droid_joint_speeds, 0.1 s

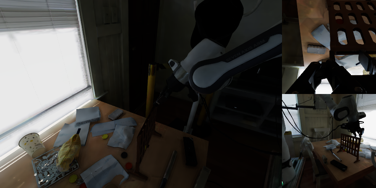R joints 14 2 -1 -135 20 167 -29, 612 133 260, 47 21 -86, -41 91 0, 49. Camera 288 590 642, 59 -61 -53, -71 -70 3

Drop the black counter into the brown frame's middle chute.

[-0.09, -0.06, 0.13, 0.30, -0.75, -0.66, 0.16, 0.46]
